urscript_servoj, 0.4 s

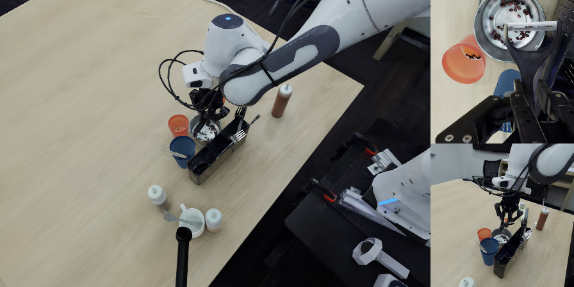R joints 0 26 25 -114 2 144 -83, 568 290 169, 2 22 -97, -97 -21 -7, 22. Camera 211 593 921, 32 -32 -89, -69 -72 0
servoj([0.0022, 0.4515, 0.4405, -1.9913, 0.0357, 2.5132, -1.4467])
rq_move(191)

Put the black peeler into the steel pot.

servoj([-0.1318, 0.6833, 0.5304, -1.7747, 0.1452, 2.3630, -1.7062])
rq_move(255)
